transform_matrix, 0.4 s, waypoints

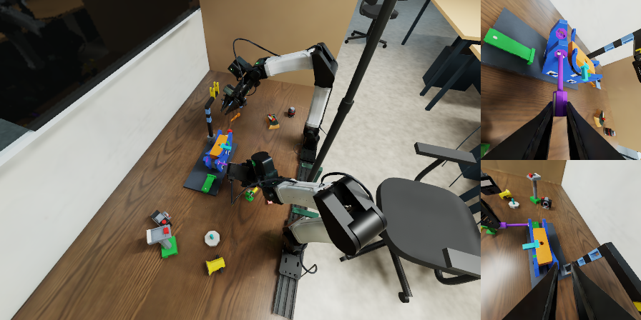R 398 -151 214, 41 76 -50, 91 -30 30, 20. L 269 42 107, 71 -49 -50, 1 -70 71, 19. Camera 117 508 782, 19 -59 -79, -95 -31 0
right matrix: -0.078 0.907 0.413 0.398 0.572 -0.299 0.764 -0.151 0.817 0.295 -0.496 0.214; gripper: 0.020
left matrix: 0.702 0.009 0.712 0.269 0.511 -0.703 -0.495 0.042 0.496 0.712 -0.498 0.107; gripper: 0.019

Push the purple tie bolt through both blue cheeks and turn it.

right matrix: -0.076 0.908 0.412 0.398 0.572 -0.299 0.764 -0.151 0.817 0.294 -0.497 0.214
left matrix: 0.701 0.008 0.713 0.275 0.510 -0.705 -0.494 0.043 0.499 0.710 -0.498 0.107; gripper: 0.006
